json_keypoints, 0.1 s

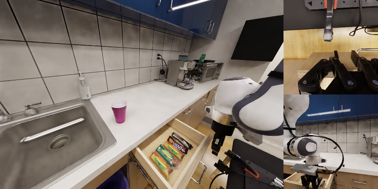R 263 -81 138, -15 2 -99, 5 100 1, 36. Camera 313 381 553, 65 -63 -42, -68 -73 3
{"arm": {"points": [280.3, -83.5, 256.5, 261.2, -109.0, 137.5, 263.8, -53.3, 138.2]}}

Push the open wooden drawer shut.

{"arm": {"points": [283.5, -86.3, 247.6, 266.0, -112.9, 128.6, 268.5, -57.9, 128.7]}}
